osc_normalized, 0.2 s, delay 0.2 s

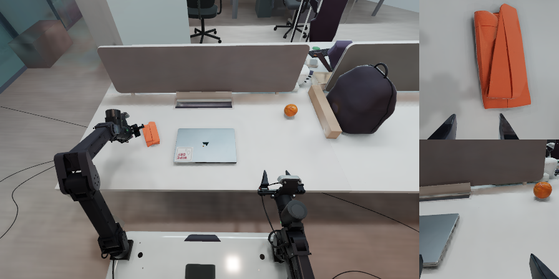R 246 -294 175, 100 4 -4, 4 -99 -9, 88. L 495 350 115, 58 -7 -81, 27 -92 27, 35. Camera -120 -54 863, 62 3 -79, 1 -100 -2

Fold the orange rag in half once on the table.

[0.000, 0.000, 0.000, 0.000, 0.000, 0.000, -1.00, 0.000, 0.000, 0.000, 0.000, 0.000, 0.000, 0.18]
